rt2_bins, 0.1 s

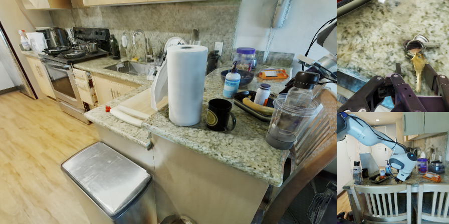R 514 -321 15, 49 43 -76, 64 -77 -3, 38. Camera 266 594 381, 69 -51 -52, -60 -80 -2

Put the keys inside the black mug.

0 128 128 128 128 128 128 144
